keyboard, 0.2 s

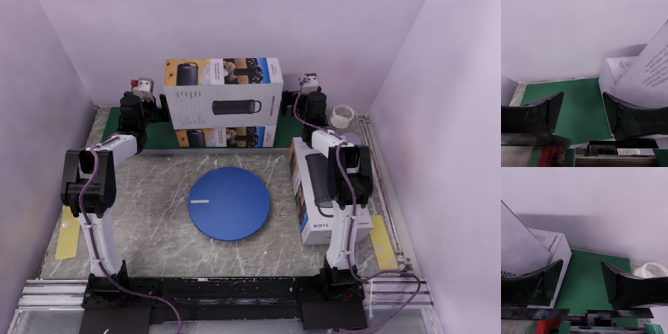R 193 787 817, -23 18 96, 97 1 23, 85. L -303 795 778, 9 20 97, 100 -2 -9, 85. Camera 956, 4 83 55, 100 -5 0

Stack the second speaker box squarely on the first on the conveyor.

R> d5 f7 s50 i2 e1 L> a4 f1 s52 i3 q2
